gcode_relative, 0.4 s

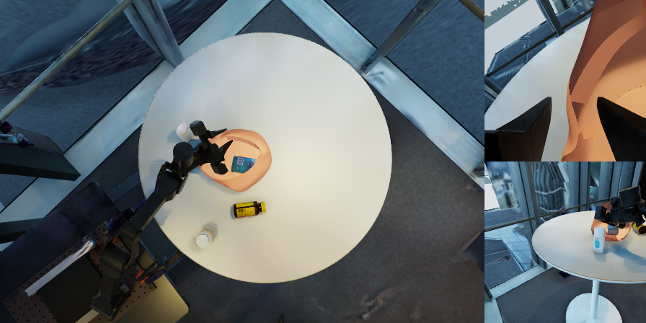R 655 120 105, 94 -11 -32, -25 -86 -45, 40. Camera 554 -73 1185, 7 9 -99, 72 -70 -1

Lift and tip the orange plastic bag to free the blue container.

G91 G1 X7.2 Y0.1 Z-6.6 A-1.1 B-4.0 C-2.2 S0.0
